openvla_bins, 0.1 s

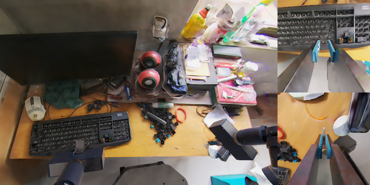R 342 234 689, -21 39 90, 63 76 -19, 7. L -217 219 604, -15 -5 99, 99 -7 15, 20. Camera 735, 12 -34 -93

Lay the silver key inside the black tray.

143 133 127 127 125 121 5 128 128 128 128 128 128 55
